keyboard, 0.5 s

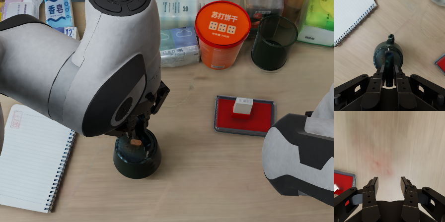R 254 785 277, -1 100 0, 10 0 -99, 40. L -53 724 323, 0 100 -4, 79 3 62, 15. Camera 898, 0 90 44, 100 0 0

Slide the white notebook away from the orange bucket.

R> d1 x1 L> d74 f7 s35 q14 x15
